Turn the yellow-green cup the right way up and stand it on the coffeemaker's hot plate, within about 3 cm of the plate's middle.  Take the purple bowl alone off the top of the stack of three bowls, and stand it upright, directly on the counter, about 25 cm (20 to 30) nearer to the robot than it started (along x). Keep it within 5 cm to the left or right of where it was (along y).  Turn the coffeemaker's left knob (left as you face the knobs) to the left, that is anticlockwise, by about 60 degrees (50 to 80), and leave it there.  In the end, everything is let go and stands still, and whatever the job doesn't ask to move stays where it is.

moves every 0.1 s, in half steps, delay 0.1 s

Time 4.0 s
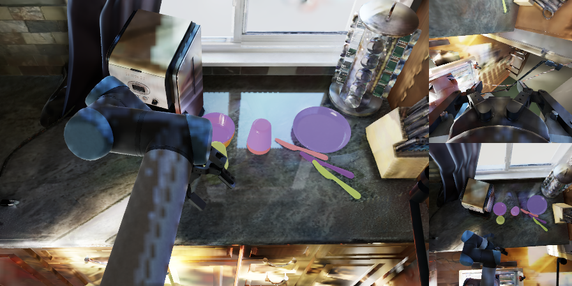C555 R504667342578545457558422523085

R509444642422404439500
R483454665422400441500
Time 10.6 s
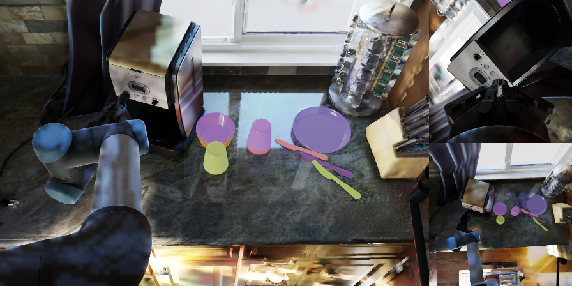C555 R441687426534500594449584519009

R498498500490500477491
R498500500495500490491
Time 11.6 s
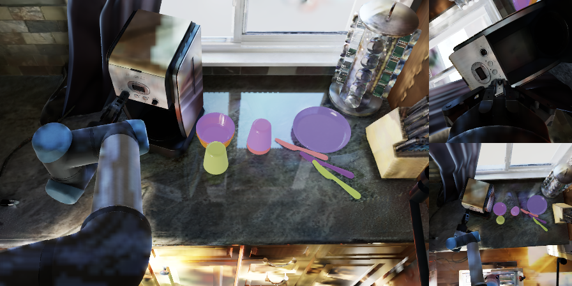C555 R440687426534500594460591515029

R490474477480500445540
R491478483468498410540
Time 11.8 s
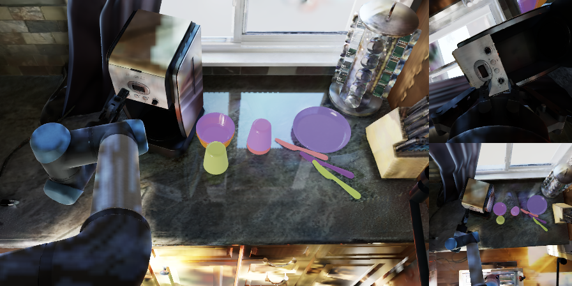C555 R440686424534500594470595511048

R493484488456498379536
R495492492446500351533
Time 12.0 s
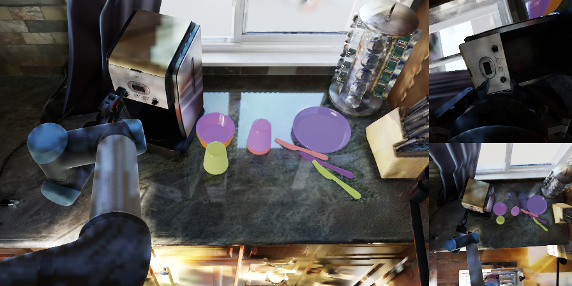C555 R440684423534500594488599505062

R498496496439500334523
R498498498437500324509
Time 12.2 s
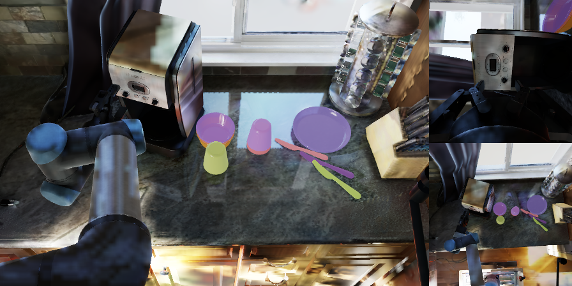C555 R439684423534500594520598493084

R498500498434500316500
R498500500447500355500
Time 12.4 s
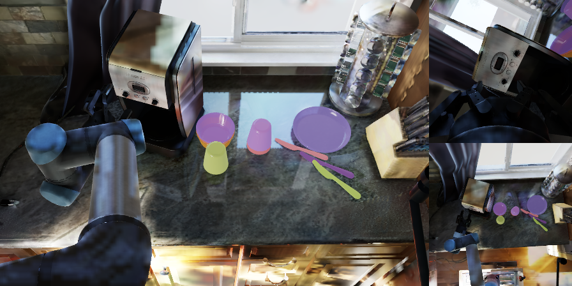C555 R439684423534500594551584482085

R498500500461500394500
R498500500474500432500
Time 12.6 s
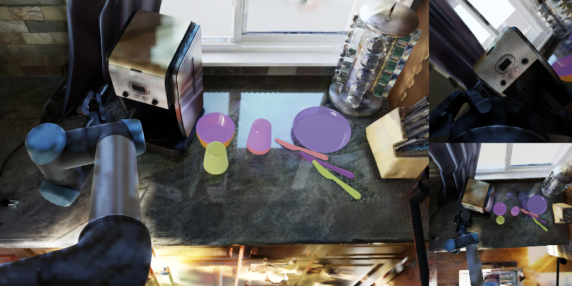C555 R440684423534500594573563474085

R498500500486500463500
R498500500493500482500
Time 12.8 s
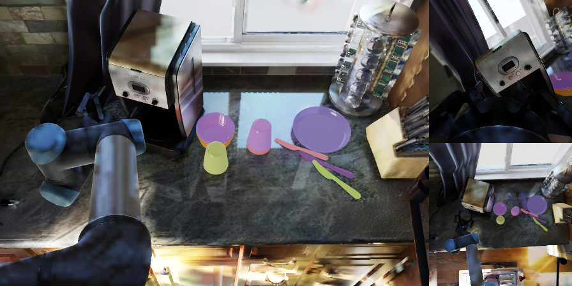C555 R440684423534500594580552471085

R498500500497500492500
hold
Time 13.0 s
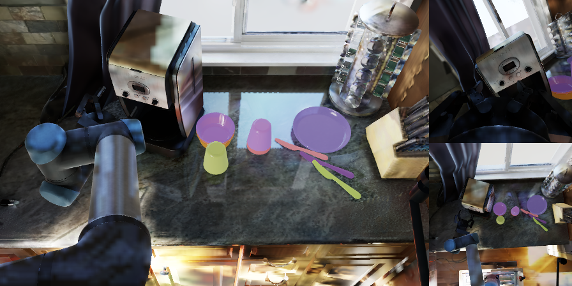C555 R440684423534500594582549470085

hold
hold
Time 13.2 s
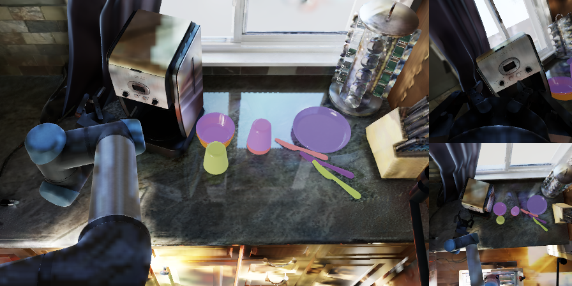C555 R439684423534500594582548470085

hold
hold
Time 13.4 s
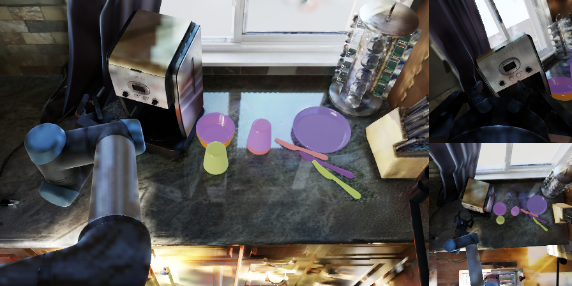C555 R439684423534500594582548470085

R518510499498500498500
R564542492493506488500
R629584474486512473500
R693628448477520459500
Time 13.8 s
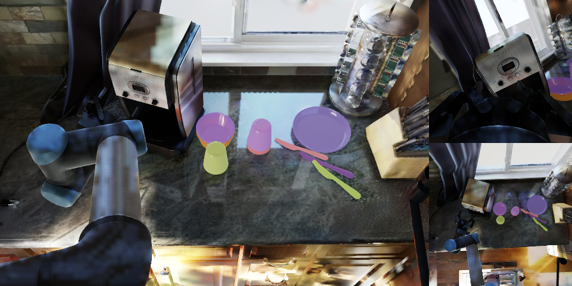C555 R443686422535500594583546469085

R669612449480518463500
R697634419473520456500
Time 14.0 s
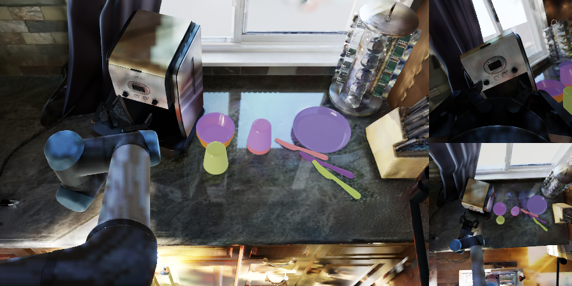C555 R455694420539501592586537463085

R705646389467522452500
R664618403473518462500
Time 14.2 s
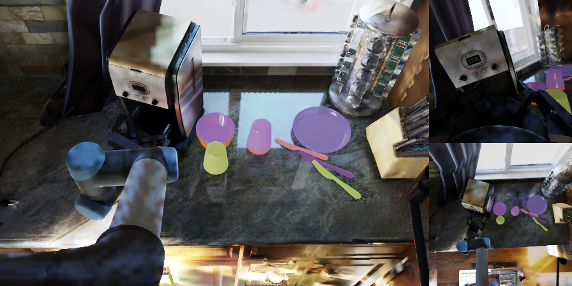C555 R466702415543503590587527458085

R661620383471520462500
R637610381472518466500
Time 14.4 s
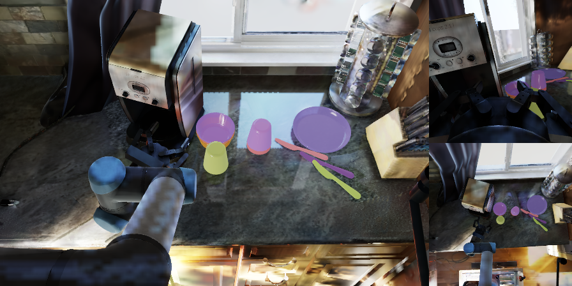C555 R477710409547504588587516453085

R609590393476516471500
R577564419483512479500
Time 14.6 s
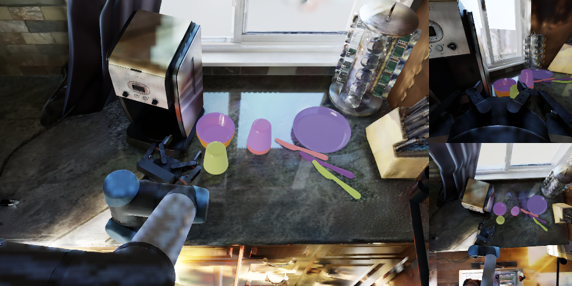C555 R485716402550506586586508449085

R547540447489508487500
R524522470494504492500
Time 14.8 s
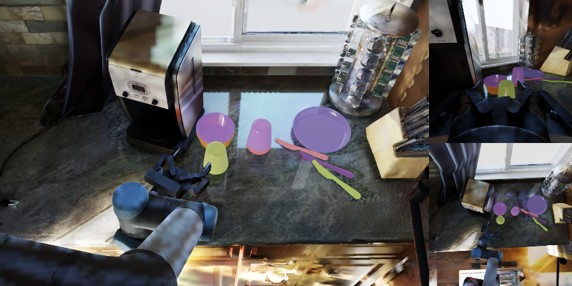C555 R489720397553507585585502447085

R513510485
R507506492
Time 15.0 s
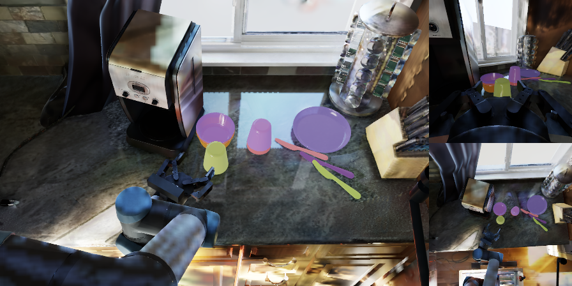C555 R490721396553507584585501447085

R504502494
R504502496
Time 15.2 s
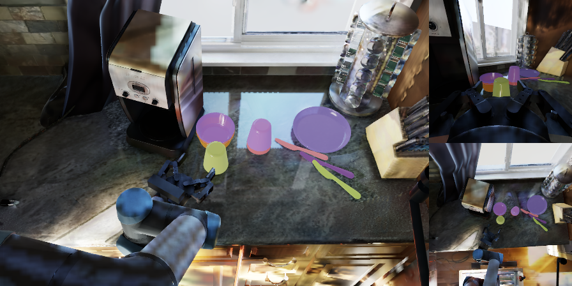C555 R490721396553507584584500446085

hold
hold
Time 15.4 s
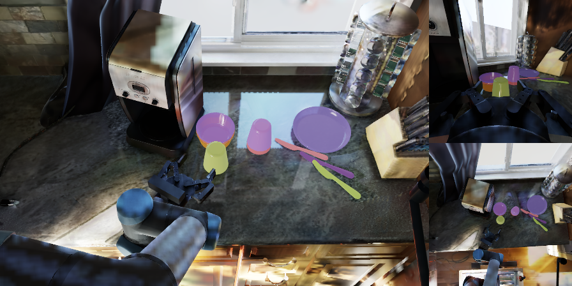C555 R491721395554507584584500446085

hold
hold
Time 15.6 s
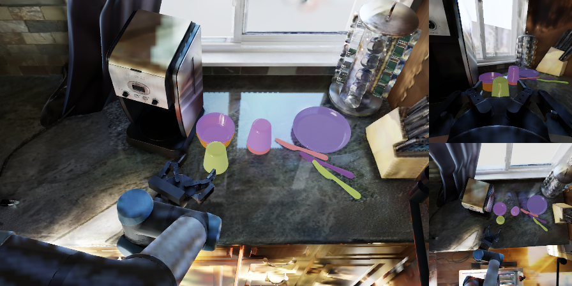C555 R491721395554507584584500446085

hold
R505508514
R521528543500498500500
R541558578500494500500
R563586604500492500500
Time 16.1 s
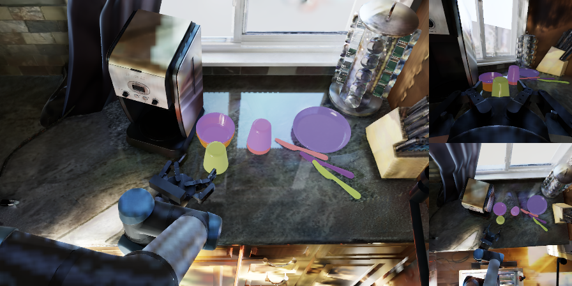C555 R492723398553507584585500447085

R573604612500492500500
R568598596500492500500
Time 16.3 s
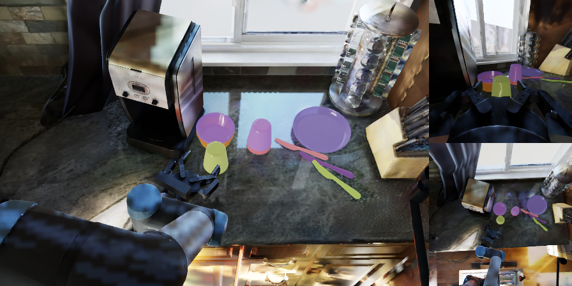C555 R496728405552507585586500448085

R550574567
R533548540
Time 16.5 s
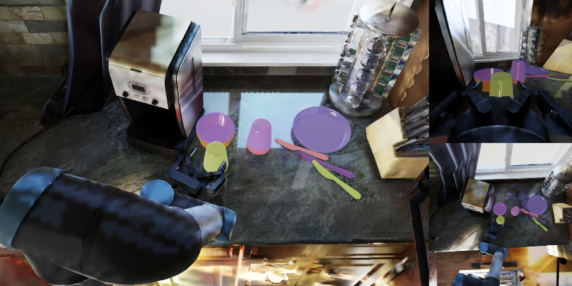C555 R500734410550507586586500450085

R517526523
R509514511
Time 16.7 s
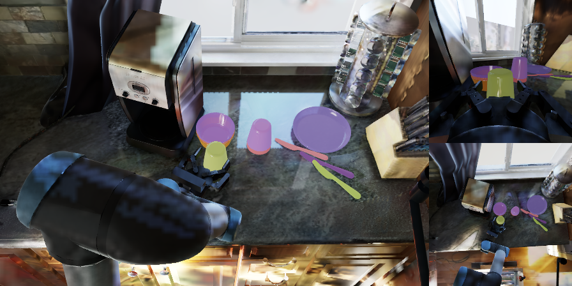C555 R502737412550507587587500450085

R504506506
hold
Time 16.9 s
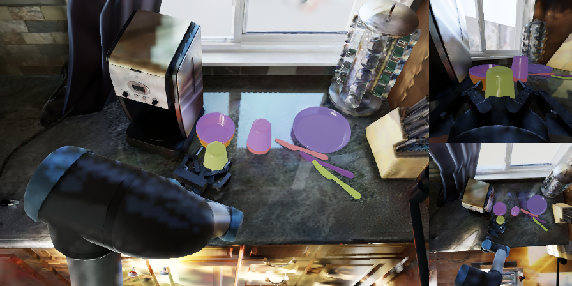C555 R502738413549507587587500451085

R498496498
R496496496
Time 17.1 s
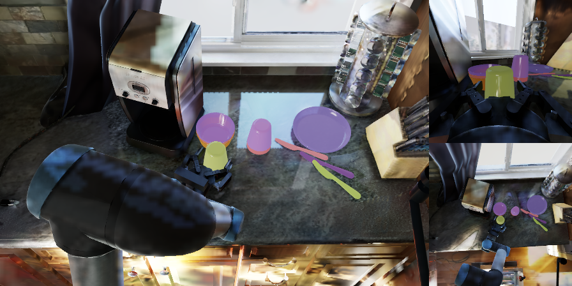C555 R503738413549507587587500451085

R496496496
R496496496
R496496498
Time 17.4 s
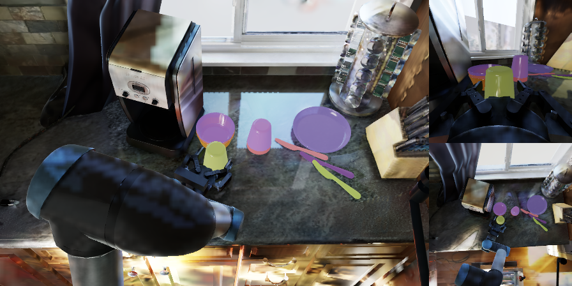C555 R503738413550507587587500450085

R496498498
hold
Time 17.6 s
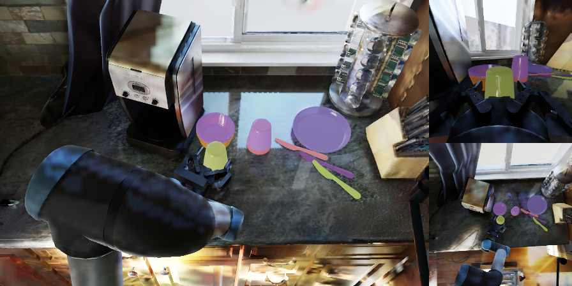C555 R502737413550507587587500450085

hold
hold
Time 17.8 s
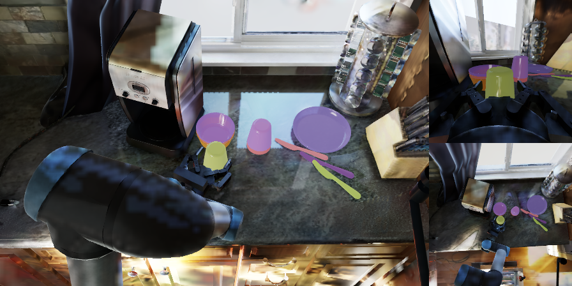C555 R502737413549507587587500450085

hold
hold
R502500500500500500460
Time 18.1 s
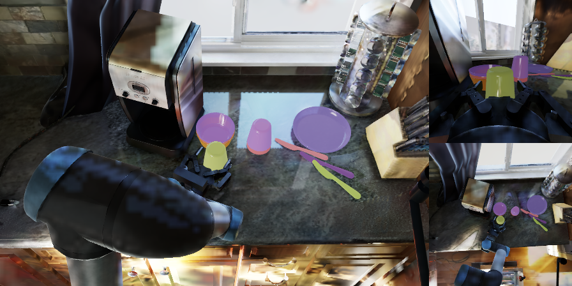C555 R502737413549507587587500450085

R502500500500500502460
R502500500500500502460
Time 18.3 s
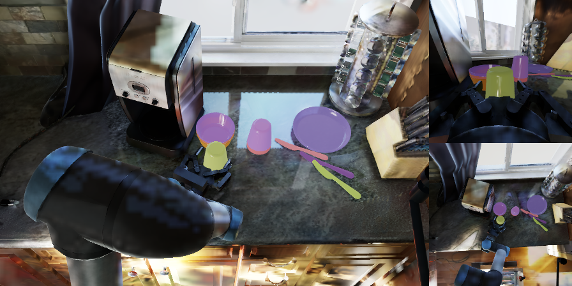C555 R502737413549507587587500450085

hold
R502500500502502502460
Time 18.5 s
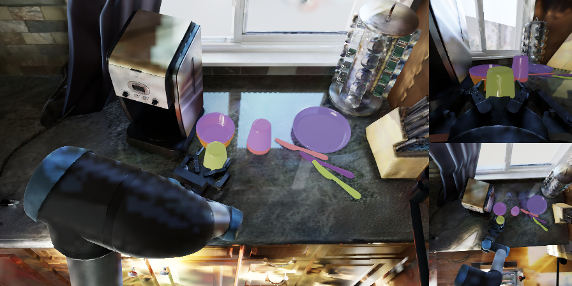C555 R502737413549507587587500451066

R502500500502502502460
R502490498502502502460
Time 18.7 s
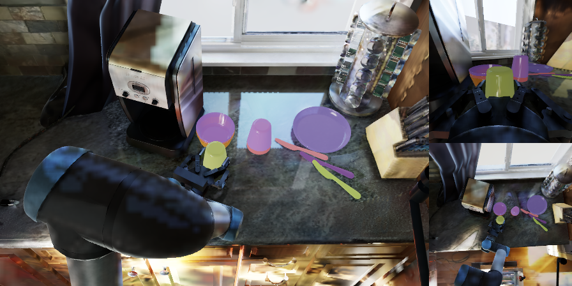C555 R502737413549507587587501450066

R500482496502500502460
R498472494
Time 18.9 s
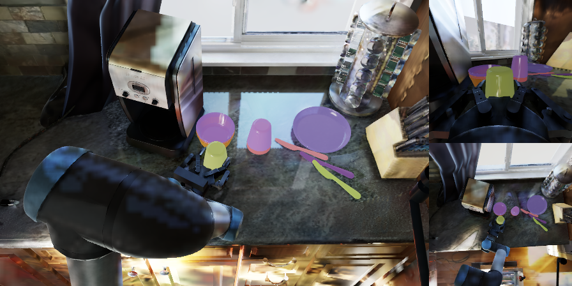C555 R502737413550507586587502450066

R495466492
R495464490502500506490
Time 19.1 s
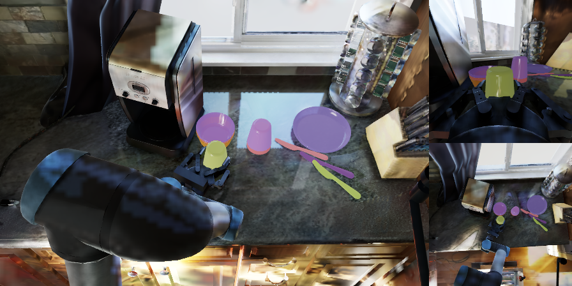C555 R502735412550507587587502450066

R495462488505500510490
R495462488514502523490
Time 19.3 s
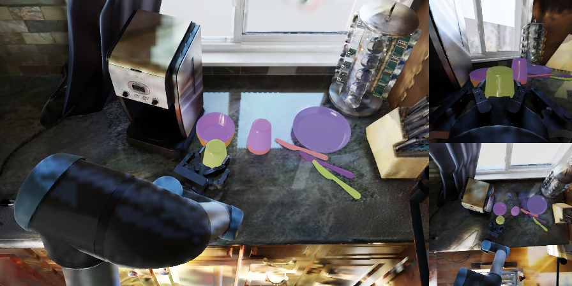C555 R502733412550507587587503450066

R497462488520504537490
R497462488527504546490
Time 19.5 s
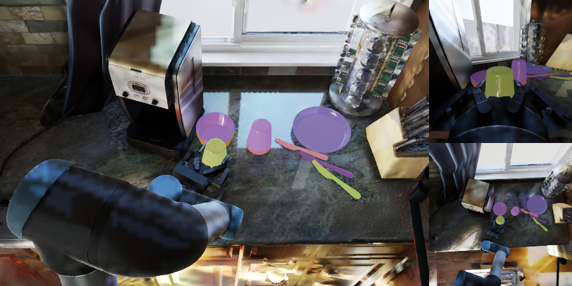C555 R502730411550507587586509450066

R497462486532504554490
R497460488534504558490
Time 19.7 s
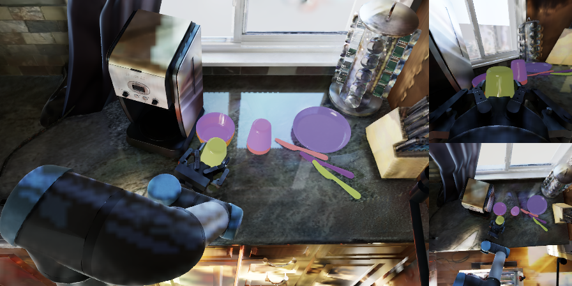C555 R501728411550507587584521450066

R497460488534504560490
R497462488534504560490
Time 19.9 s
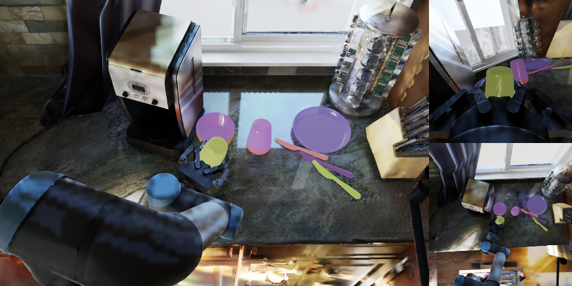C555 R501726410550507587580535451066

R497462488534506560490
R497470490550508587490
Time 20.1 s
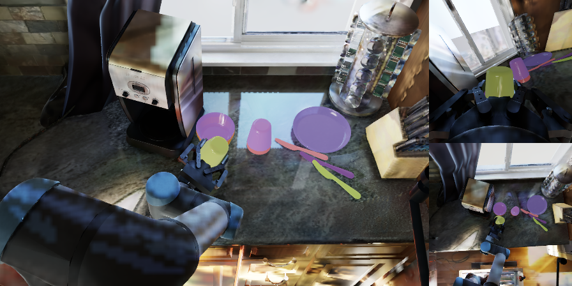C555 R501724409549507587574548454066

R498480494565510614490
R498486496579512637490
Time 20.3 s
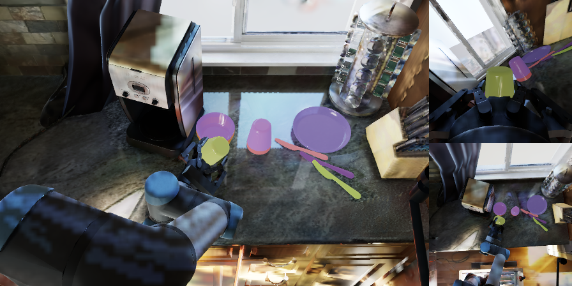C555 R501722408550507586563565458066

R498492500588512653490
R498494500595512662490
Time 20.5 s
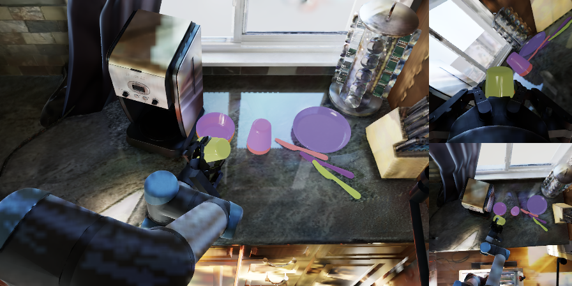C555 R501722408550507586539587470066

R498496502597514668490
R498498502599514672490
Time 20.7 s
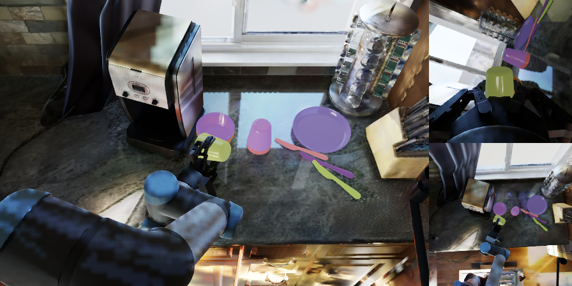C555 R501721408550507586510599486066

R498498502604514678490
R500498502606514684490
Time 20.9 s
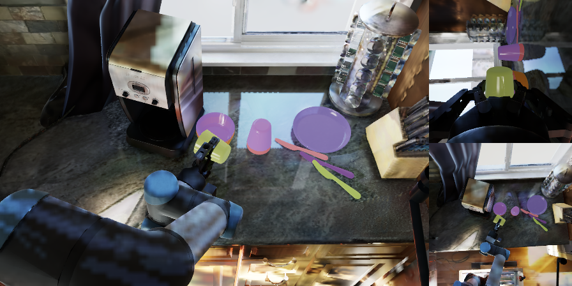C555 R501721408550507586479598504066

R498498502608516689490
R498498502613516693490
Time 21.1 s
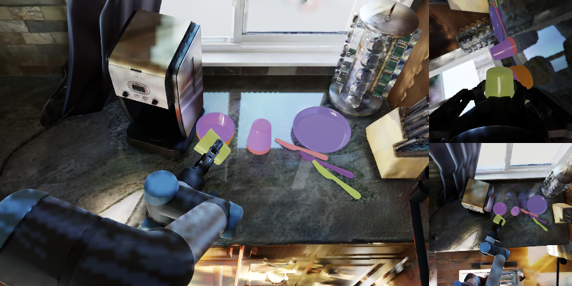C555 R501721408550507586450584521066

R498498502615516699490
R498498502595514664490
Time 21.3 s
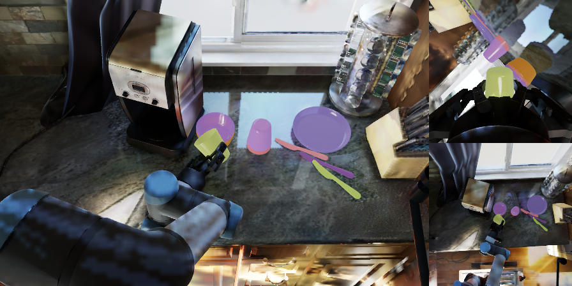C555 R501721408550507586429560536066

R498498502574510628490
R498498502554506593490
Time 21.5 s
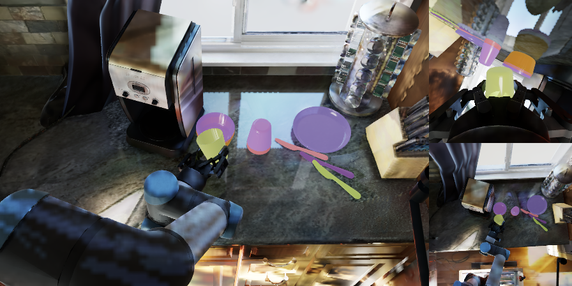C555 R501721408550507586416529546066

R498498502534504558490
R498498502518502531490
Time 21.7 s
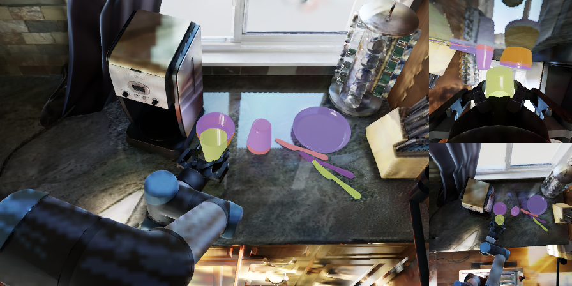C555 R501721408550507586413507549066

R500498500509500513490
R500498500504500506490
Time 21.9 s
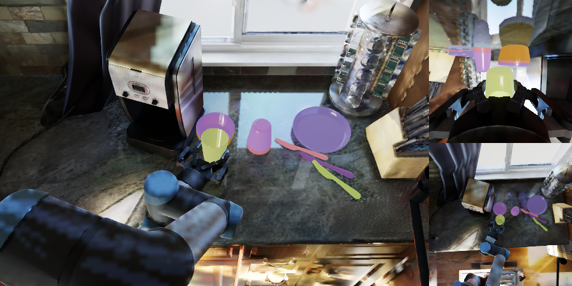C555 R501721408550507587413501550066

hold
hold
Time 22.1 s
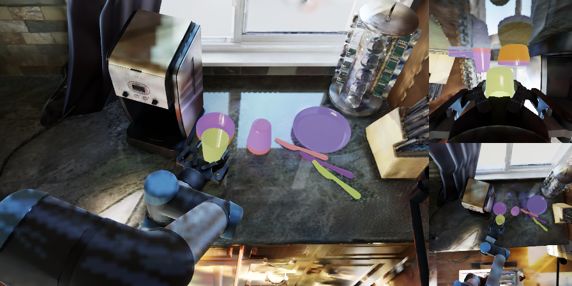C555 R501721408549507587413500550066

hold
hold
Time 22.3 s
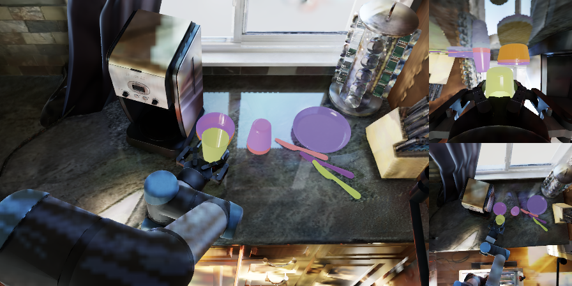C555 R501721408549507587413499550066

hold
R482500503
R435494512498492500490
R371490518498484500490
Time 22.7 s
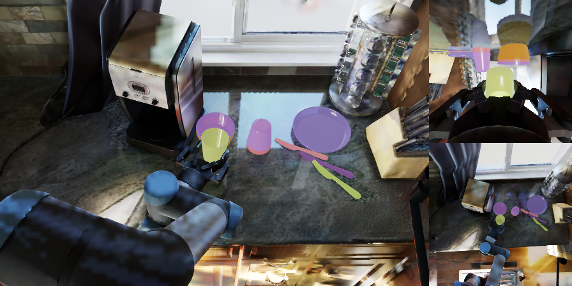C555 R500721408549507587413500549066

R307484518498476500490
R264478511498472500490
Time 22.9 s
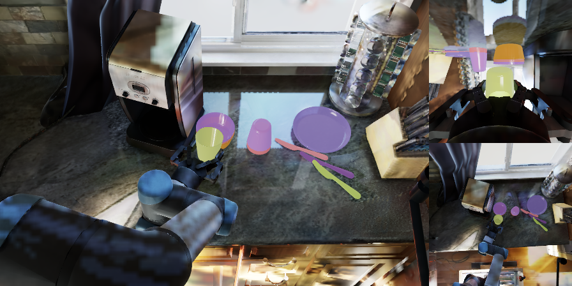C555 R491720410546507588411500546066

R257476499498472500490
R295478493498476500490
